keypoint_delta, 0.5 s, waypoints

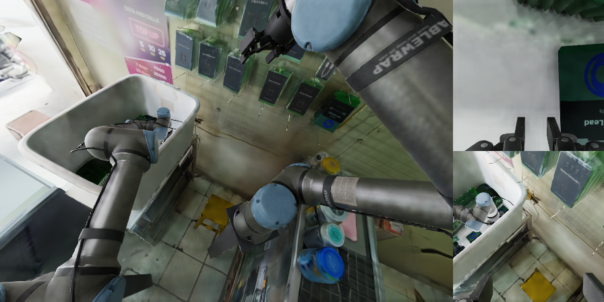R 129 227 515, -20 88 43, 92 2 40, 88. L -238 1025 755, 0 100 0, 42 0 91, 25. Camera 663, 15 80 59, 98 -19 0

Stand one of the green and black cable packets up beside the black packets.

R500500500500500500500500500 L504500506501500504499500496
